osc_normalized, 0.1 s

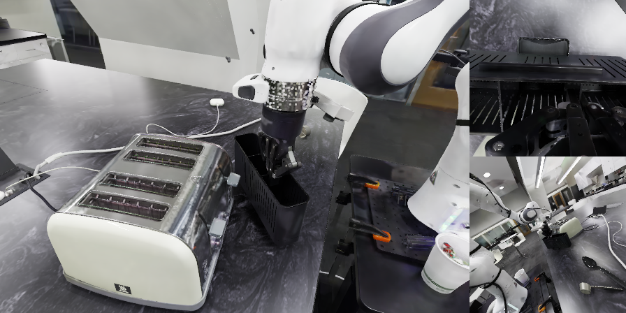R 423 207 124, 0 -1 -100, -62 78 -1, 3. Camera 383 631 464, 23 -79 -57, -95 -30 4

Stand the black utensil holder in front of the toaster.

[-0.023, 0.076, 0.001, -0.001, -0.001, -0.095, 0.99]
